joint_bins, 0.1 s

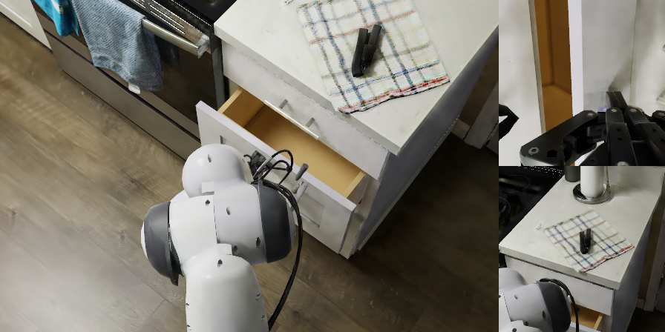R joints 3 56 -3 -102 -119 142 71, 666 -102 -245, 56 -57 -60, -41 43 -80, 2. Camera -57 0 1296, 43 -4 -90, -9 -100 0

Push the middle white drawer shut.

125 132 128 136 131 132 121 6
